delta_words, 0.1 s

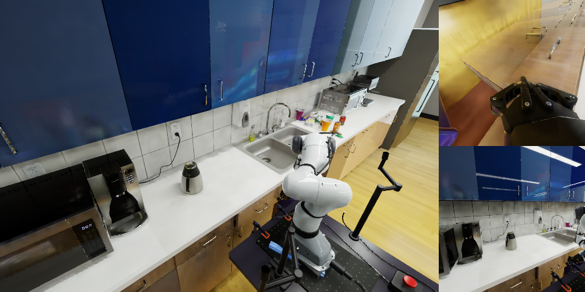R 441 1140 1124, -77 64 0, -62 -76 -20, 0. Camera 994, 0 52 86, 100 0 0

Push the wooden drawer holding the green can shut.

R left 18 down 4 away 28 tipaway 1 cw 2 tipleft 4 open 1
